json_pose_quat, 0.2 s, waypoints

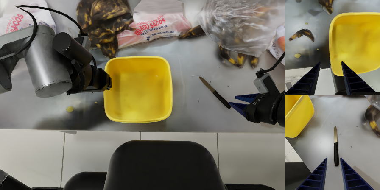R 293 -274 63, 36 60 -71, 62 -72 -30, 33. L 309 138 148, 10 -16 -98, 3 -99 17, 51. Camera 137 -9 861, 21 3 -98, 1 -100 -3
{"right": {"position": [0.293, -0.274, 0.063], "rotation": [0.255, -0.885, -0.272, -0.280], "gripper": 0.033}, "left": {"position": [0.309, 0.138, 0.148], "rotation": [0.083, 0.995, 0.018, 0.047], "gripper": 0.051}}

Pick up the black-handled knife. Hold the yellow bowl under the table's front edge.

{"right": {"position": [0.293, -0.274, 0.059], "rotation": [0.254, -0.884, -0.272, -0.284], "gripper": 0.032}, "left": {"position": [0.309, 0.136, 0.146], "rotation": [0.083, 0.995, 0.017, 0.052], "gripper": 0.050}}
